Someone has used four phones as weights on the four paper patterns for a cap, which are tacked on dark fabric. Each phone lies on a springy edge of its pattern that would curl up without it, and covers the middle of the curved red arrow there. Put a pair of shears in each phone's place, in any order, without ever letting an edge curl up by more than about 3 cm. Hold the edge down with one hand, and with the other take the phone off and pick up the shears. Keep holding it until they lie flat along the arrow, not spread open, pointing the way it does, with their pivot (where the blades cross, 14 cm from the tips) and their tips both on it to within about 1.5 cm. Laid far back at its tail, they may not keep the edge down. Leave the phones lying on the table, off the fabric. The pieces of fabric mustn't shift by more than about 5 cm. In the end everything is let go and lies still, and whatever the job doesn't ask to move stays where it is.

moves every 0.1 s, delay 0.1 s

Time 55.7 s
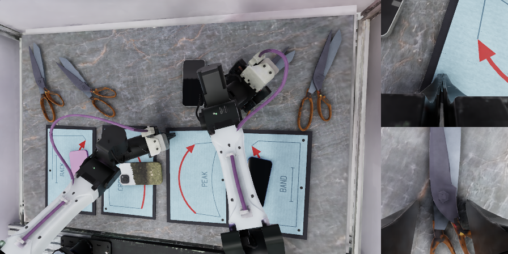C601 R511667281558564549565499424062 L452665242580553528533500406000

R500502499 L496508496497499503500
R500502499 L497508496497499503500
R500502499500499500460 L497508496497499503500
R500502499499499500460 L496508496497499503500
R500502498499500500460 L496508496497499503500
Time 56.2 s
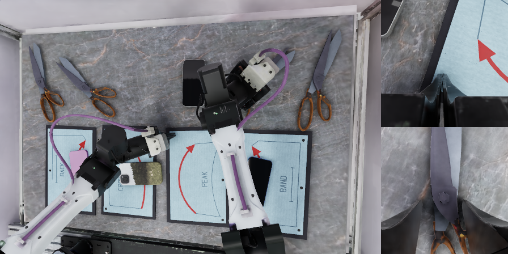C601 R511667281558565549565499424042 L452665242580553528533500406000

R498502497499500500483 L496508496497499503500
R498502498499500500483 L496508496497499503500
R498502498500500500483 L496507496497499503500
R497486500503500501490 L497508496497499503500
R497471502506500502490 L496508496497499503500
R497457503508500503490 L496508496497499503500
R496444505511500503490 L496508496497499503500
R495431503512498504490 L496508496497499503500
R494418501514498503490 L496508496497499503500
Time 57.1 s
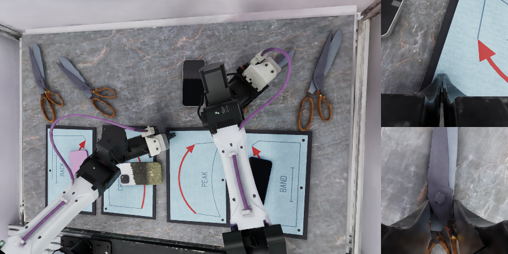C601 R511667281557566549565499424031 L452665242580553528533500406000

R495419502514498502490 L496508496497499503500
R497420508517500501490 L497508496497499503500
R497424514519501501490 L496508496497499503500
R498428515520501500490 L496508496497499503500
R498429515519502500490 L497508496497499503500
